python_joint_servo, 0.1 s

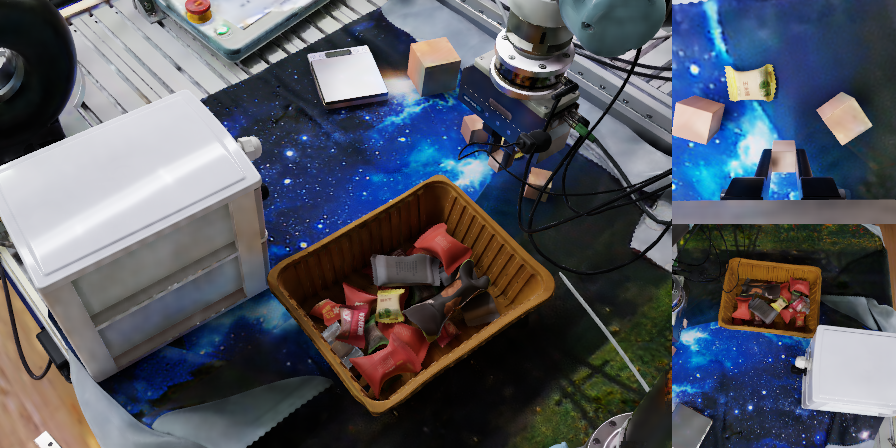R joints -35 -85 112 -116 -91 62, 460 -184 43, 0 -1 -100, -99 12 0, 19. Camera 123 411 724, 46 -40 -79, -65 -76 1
arm.servo_j([-0.608, -1.489, 1.946, -2.021, -1.582, 1.082])
arm.gripper.move(0.019)

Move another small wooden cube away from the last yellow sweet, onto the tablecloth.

arm.servo_j([-0.584, -1.526, 2.030, -2.068, -1.581, 1.107])
arm.gripper.move(0.015)
